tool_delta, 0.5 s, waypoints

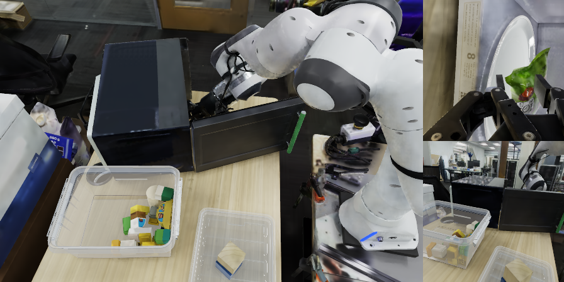R -111 760 643, -81 49 -31, -46 -87 -16, 40. Camera 849, 0 80 60, 100 0 0

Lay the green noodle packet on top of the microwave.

R495500531501500500499
